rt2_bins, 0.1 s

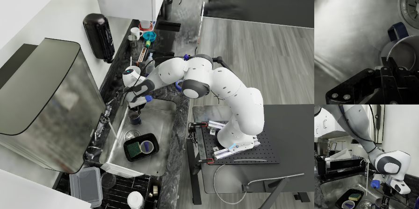R 582 -234 -56, -12 23 -97, 93 37 -3, 6. Camera 469 470 1081, -1 -56 -83, -100 2 0

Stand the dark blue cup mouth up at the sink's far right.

0 128 128 127 128 128 128 152
